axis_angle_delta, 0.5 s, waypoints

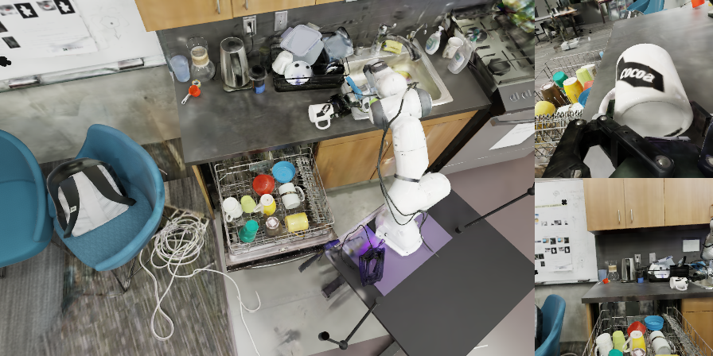R 605 -121 43, 29 91 -31, 91 -37 -21, 85. Camera -90 767 1436, 36 -27 -89, -60 -80 0

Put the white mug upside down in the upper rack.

position: 0.1 0.2 0.1; rotation: 0.24 -0.39 -0.89 1.3; gripper: 4.4
